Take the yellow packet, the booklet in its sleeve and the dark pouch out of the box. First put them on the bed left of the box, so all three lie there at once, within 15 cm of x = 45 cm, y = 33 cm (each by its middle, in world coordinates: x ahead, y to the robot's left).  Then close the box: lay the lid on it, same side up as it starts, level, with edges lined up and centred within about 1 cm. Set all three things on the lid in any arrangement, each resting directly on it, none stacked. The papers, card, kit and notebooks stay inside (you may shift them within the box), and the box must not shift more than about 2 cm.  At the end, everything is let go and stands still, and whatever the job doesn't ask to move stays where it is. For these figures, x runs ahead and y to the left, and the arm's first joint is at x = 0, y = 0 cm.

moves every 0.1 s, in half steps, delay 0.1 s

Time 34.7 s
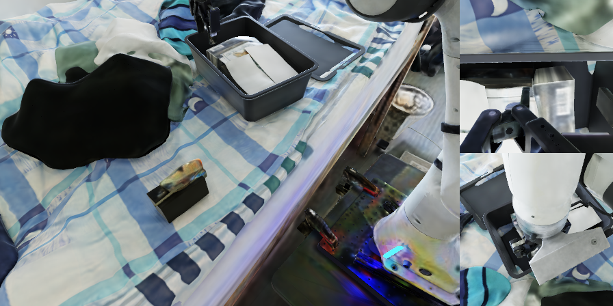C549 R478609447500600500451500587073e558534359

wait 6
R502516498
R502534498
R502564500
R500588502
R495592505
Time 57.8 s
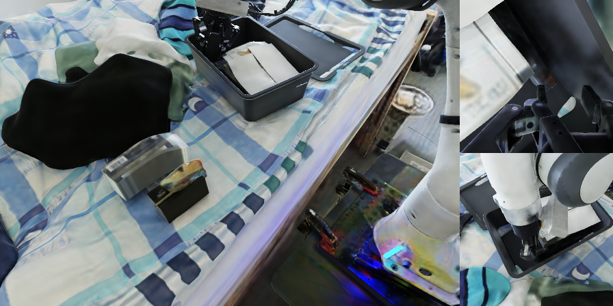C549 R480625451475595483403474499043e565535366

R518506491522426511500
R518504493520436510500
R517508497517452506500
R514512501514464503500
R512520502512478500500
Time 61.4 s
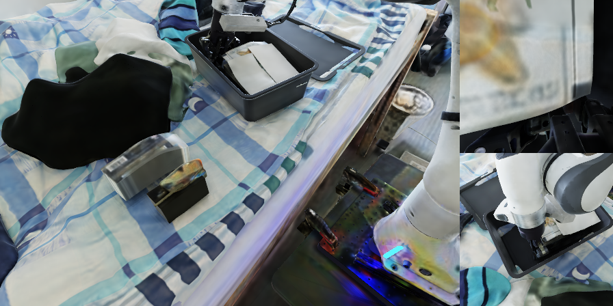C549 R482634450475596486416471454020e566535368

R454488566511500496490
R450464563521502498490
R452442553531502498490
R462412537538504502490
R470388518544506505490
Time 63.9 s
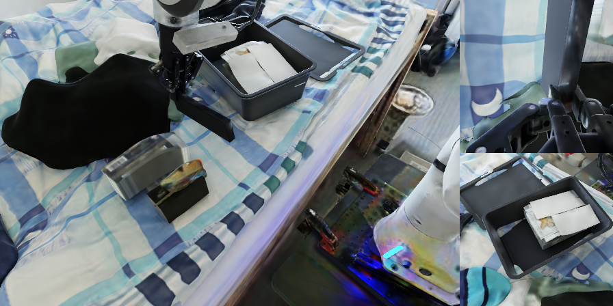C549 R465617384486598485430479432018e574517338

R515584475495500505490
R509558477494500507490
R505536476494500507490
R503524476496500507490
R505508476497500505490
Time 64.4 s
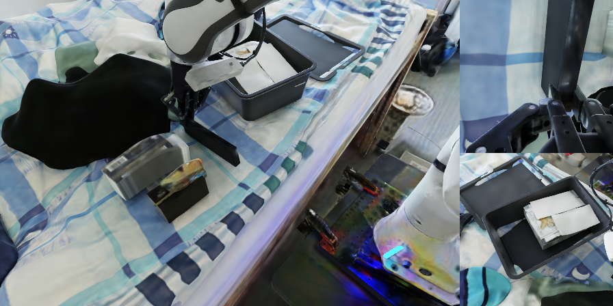C549 R467632384486598484430479432018e571519339

R503498476497500505490
R503490476495500505490
R503490476495500505490
R505490476495500505490
R504490478495500505490
R506490481
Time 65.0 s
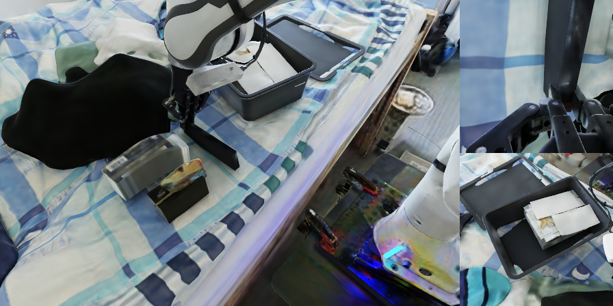C549 R466633383485597483430477432018e571519339

R507490485
R508490491
R509492498
R505494503
R503498505
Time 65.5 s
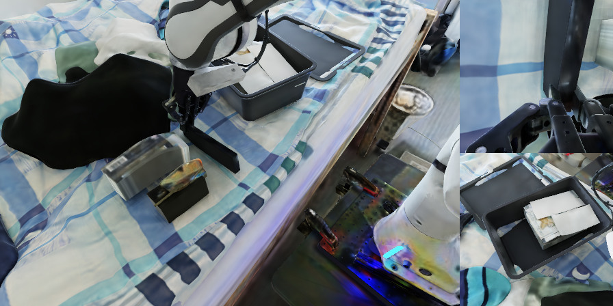C549 R467632380483597482430476432018e572518338

R499500504
hold
R496502501
R496502501
R498502502
hold
R498502502
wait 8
R496500501
R496498501
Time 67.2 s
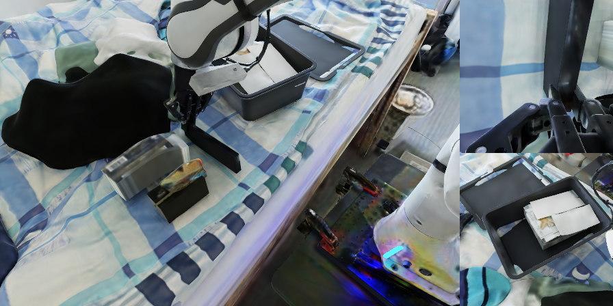C549 R468632381484597482430476432018e572518338

hold
hold
hold
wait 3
R502500500500500498523
R502500500500500498523
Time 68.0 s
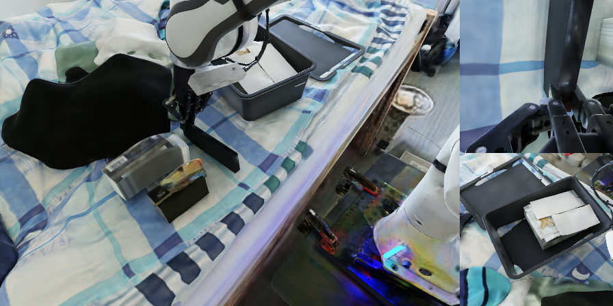C549 R467632381483597482430476432017e572518338

R502500500500500498523
R502502500500500498514
R504502499
R504502499
R504502501
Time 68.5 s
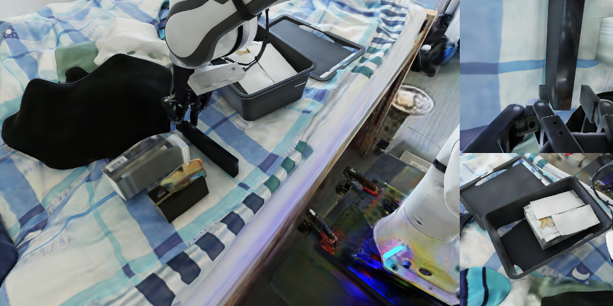C549 R467632381483597482431476432040e572518338

hold
hold
hold
hold
hold
R502482500
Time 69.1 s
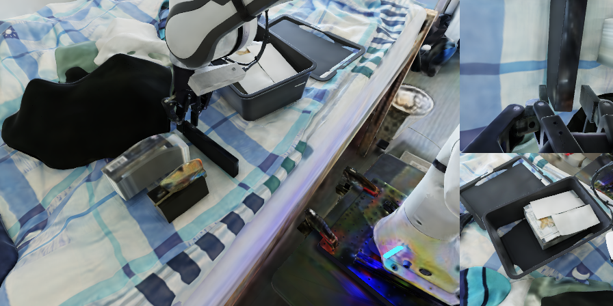C549 R467632381484597483431476432040e572518338

R504466503
R509422508
R516384513
R540360535504500503500
R562352556505502503500
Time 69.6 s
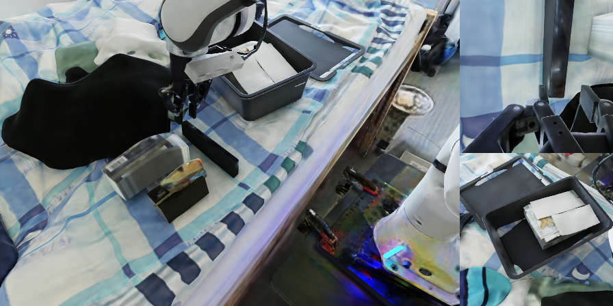C549 R467621383485597482430477432040e575517337

R592388586508502502500
R614426609510500502500
R628468624512498502500
R633494628512496502500
R633508626512496502500
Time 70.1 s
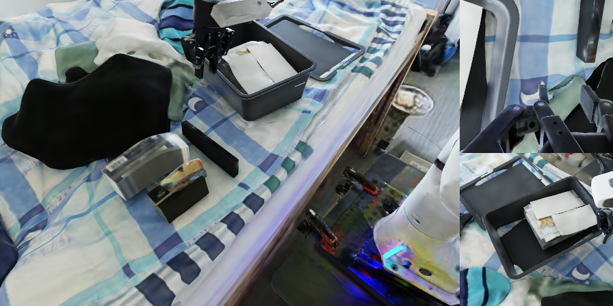C549 R486605405484598489428481434040e585514334

R632510621512496502500
R628506622514496503500
R626504624515496505500
R623502625517494506500
R621504627517494506500
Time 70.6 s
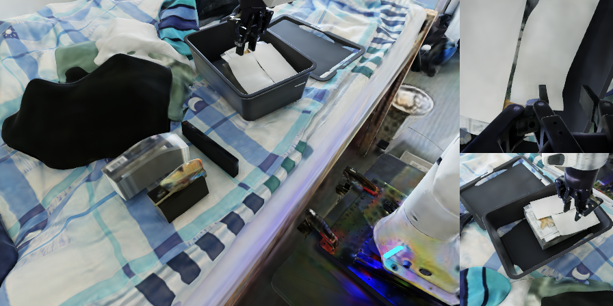C549 R511606430485599495426486434040e589514337

R620506629517494506500
R618508633517496506500
R614508640518496504500
R611508645518496504500
R608508649518494504500
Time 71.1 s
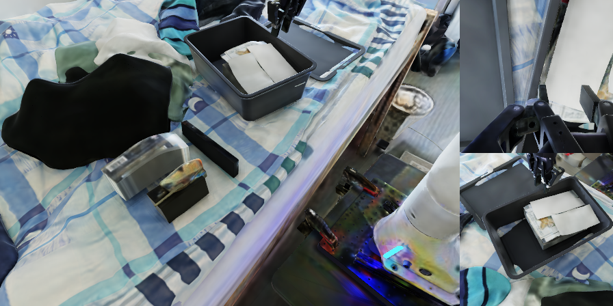C549 R536606453484599504426491434040e591515342

R607508653518494504500
R605508654517494506500
R605506656517496506500
R604514658517496506500
R604520660517496506500
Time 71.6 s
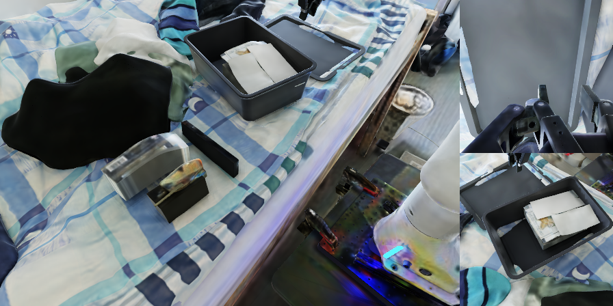C549 R557607475485598511425496434040e590518352

R597544655515496505500
R590564649513496505500
R569580629511494504500
R552586613509494504500
R531570588507494504500
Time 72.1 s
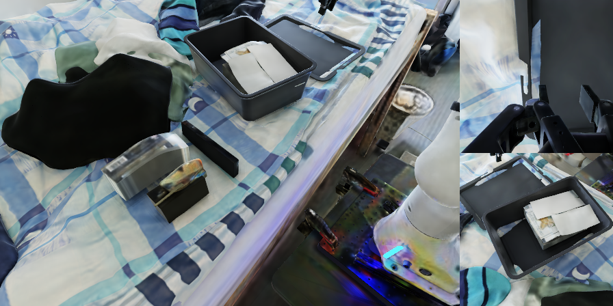C549 R577617498484598515425498434040e588528369

R516552569507494504500
R502526549509494504500
R495506534509494506500
R493496525509496506500
R494494519509496508500
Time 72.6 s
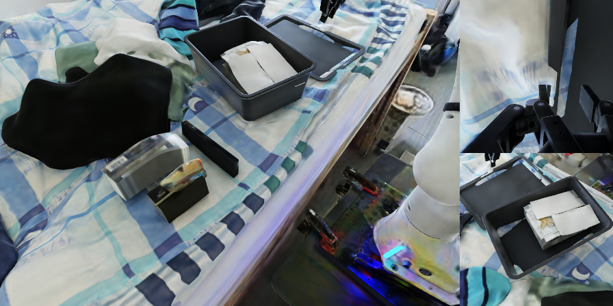C549 R580624505486598515425500434040e588534377

R494496517509496508500
R495498513507496507500
R498500512505496505500
R498502508
R499502504
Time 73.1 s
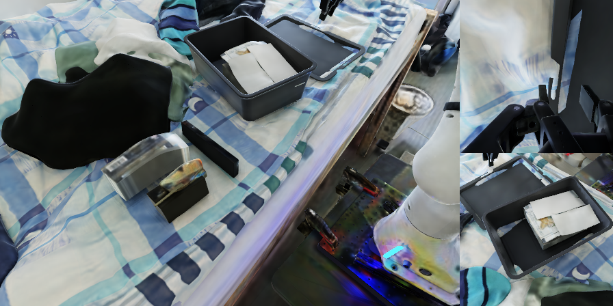C549 R580623507483597518426499432040e588534377

hold
hold
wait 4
R500514500
R498528502
R497552504
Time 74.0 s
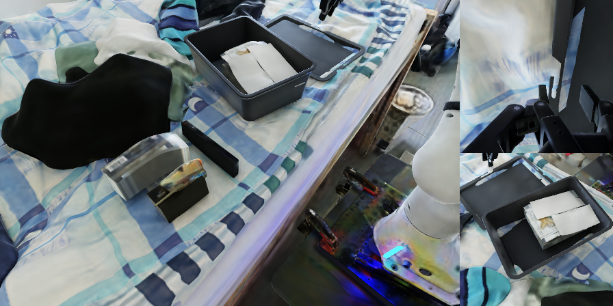C549 R579624507482597518427499432040e588535378

R495570505
R496570501
R498562500
R500546498
R501532496
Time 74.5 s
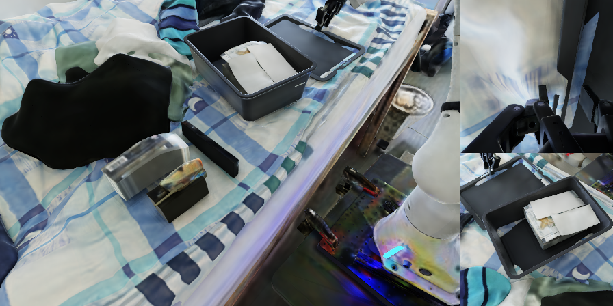C549 R578636508483597518427499432040e587539381

R501516494
R503508495
R505504495
R505504495
R505504495502502500460
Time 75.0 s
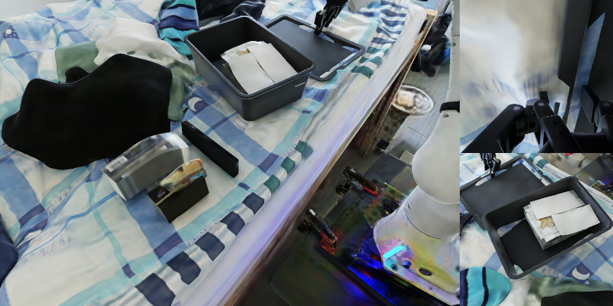C549 R578638508482597518427499432040e587539382

R505504495502502500460
R504506493500500500463
R504506489498500500473
R504508489498500500480
R504508489498500500480
